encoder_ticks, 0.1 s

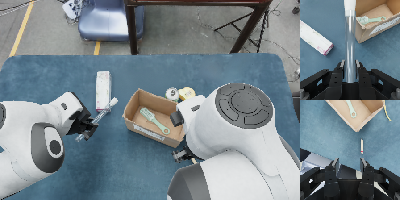R joints 31 -34 -11 -146 -6 110 -46, 339 -136 314, -4 -1 -100, 43 -90 -1, 43. L joints -12 -16 7 -156 -35 153 27, 446 187 194, 25 -31 -91, -74 -67 2, 19. Camera 257 -17 873, 39 0 -92, 3 -100 1
2399,1661,1923,386,1979,3301,1522,43,1917,1869,2123,273,1651,3789,2360,19

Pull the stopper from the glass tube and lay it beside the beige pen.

2466,1703,1903,426,1952,3284,1310,43,1817,1848,2209,272,1535,3704,2666,0
